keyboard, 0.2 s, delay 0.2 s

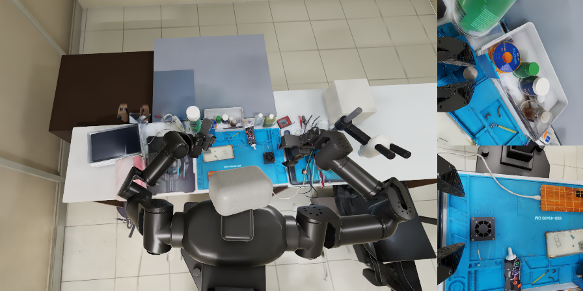R 314 1105 323, -34 94 -3, -8 0 100, 71. L -32 1205 464, 27 80 54, 89 1 -45, 21. Camera 1230, 1 95 32, 100 -1 0

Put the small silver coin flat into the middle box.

L> d1 r1 z15
